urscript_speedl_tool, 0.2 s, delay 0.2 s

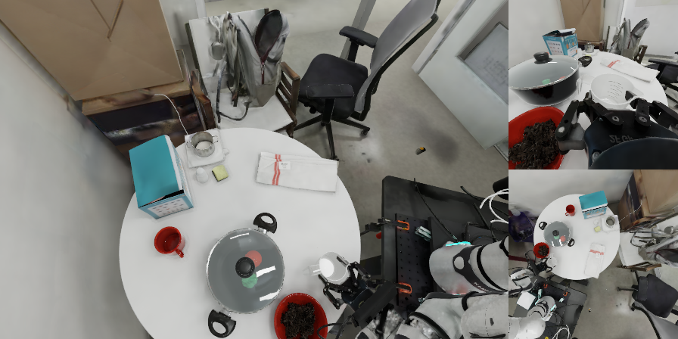R 237 788 69, -54 37 76, 82 0 58, 77. Camera 903, 1 89 46, 100 -1 0

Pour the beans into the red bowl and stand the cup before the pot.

speedl(in_tool([-0.043, -0.001, 0.016, 0.00, 0.00, 0.01]), a=5)
rq_move(147)
